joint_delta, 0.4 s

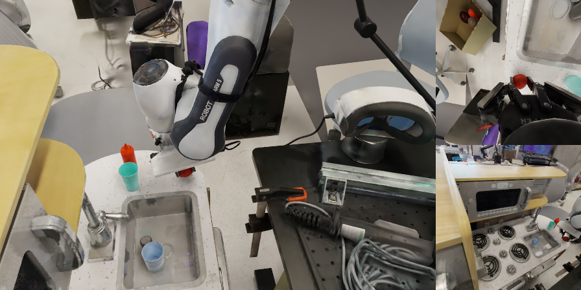R joints -25 58 -6 -101 -18 155 69, 512 -323 29, -12 -15 -98, 97 17 -15, 42. Camera 487 277 697, -7 -71 -70, -99 10 0

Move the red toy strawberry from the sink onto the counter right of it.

R502506498505502506502460
